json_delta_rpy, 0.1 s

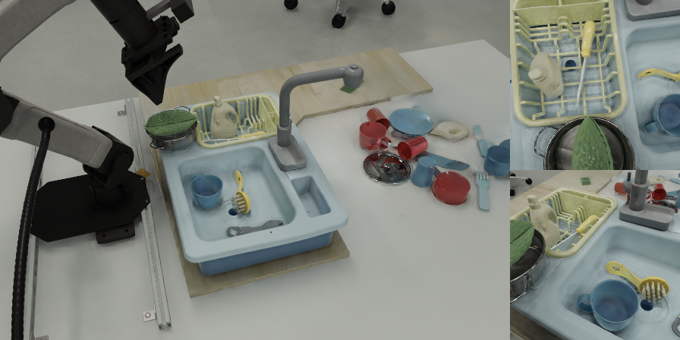R 120 42 218, 47 -7 -88, -12 -99 1, 58. Camera 81 -704 701, 21 70 -68, 96 -29 0

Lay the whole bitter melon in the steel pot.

{}
